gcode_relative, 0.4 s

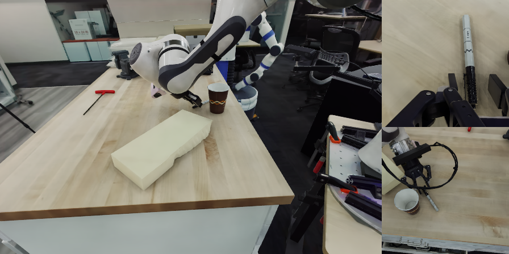R 652 46 23, -18 -68 -71, -97 25 0, 42. Camera 272 642 377, 47 -68 -56, -83 -56 -2

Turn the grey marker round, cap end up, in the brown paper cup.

G91 G1 X-0.7 Y0.1 Z-6.2 A-0.3 B-0.3 C0.1 S2.1
